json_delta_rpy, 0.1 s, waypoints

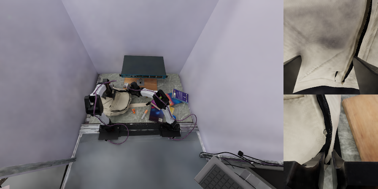R 395 125 63, 39 68 -61, 91 -37 17, 9. L 303 335 83, 16 3 -99, -9 -100 -4, 88. Camera -180 12 975, 51 -3 -86, -2 -100 3

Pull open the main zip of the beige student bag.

{"right": {"position": {"x": 0.4, "y": 34.5, "z": 5.9}, "rotation": {"roll": 1.6, "pitch": -2.0, "yaw": 3.0}, "grip": 0.00}, "left": {"position": {"x": -1.3, "y": -3.5, "z": -0.7}, "rotation": {"roll": -1.3, "pitch": 0.3, "yaw": -0.2}}}
